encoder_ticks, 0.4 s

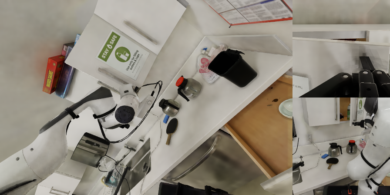R joints 16 -20 -26 -138 103 134 -127, 599 21 495, 78 61 -12, -61 79 0, 0. Camera 139 -569 599, 61 75 -24, 23 -46 -86
2227,1825,1752,482,3221,3572,600,0

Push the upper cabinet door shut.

2288,1973,1827,619,3394,3655,542,0
